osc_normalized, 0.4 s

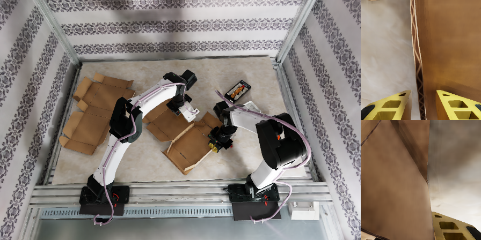R 191 -156 25, -22 33 -92, -73 -69 -7, 2. L 378 -13 55, 10 -7 -99, -65 75 -12, 20. Camera -169 -28 936, 49 2 -87, -1 -100 -2

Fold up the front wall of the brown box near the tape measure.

[-0.002, -0.001, 0.000, 0.000, 0.000, 0.000, 1.00, -0.013, 0.011, 0.055, 0.013, 0.004, -0.003, 0.56]
